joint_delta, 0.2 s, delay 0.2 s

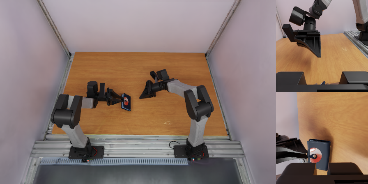R joints 22 114 72 -15 -53 35, 319 -17 80, 1 87 -50, 6 -50 -86, 0. L joints -6 103 39 33 81 37, 309 109 75, 3 -100 -8, -100 -2 -10, 17. Camera -141 14 947, 50 -1 -86, -1 -100 1

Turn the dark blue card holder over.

R506519481503493505500 L500517474468482518485
